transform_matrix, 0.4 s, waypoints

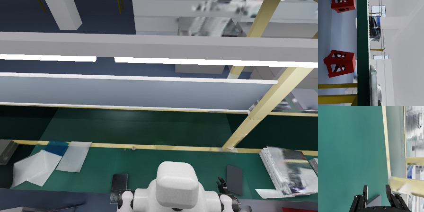R 177 -353 84, 85 10 -51, 52 -11 85, 36. L 49 356 8, 95 31 0, 0 0 100, 12. Camera -80 79 1245, 63 2 -78, 4 -100 0
right matrix: -0.028 0.523 0.852 0.177 0.989 -0.110 0.100 -0.353 0.146 0.845 -0.514 0.084; gripper: 0.036
left matrix: -0.305 0.003 0.952 0.049 0.952 0.004 0.305 0.356 -0.002 1.000 -0.004 0.008; gripper: 0.012

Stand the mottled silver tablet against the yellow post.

right matrix: -0.146 0.454 0.879 0.203 0.974 -0.090 0.208 -0.309 0.174 0.886 -0.429 0.088
left matrix: -0.305 0.002 0.952 0.049 0.952 0.002 0.305 0.356 -0.002 1.000 -0.002 0.008; gripper: 0.000
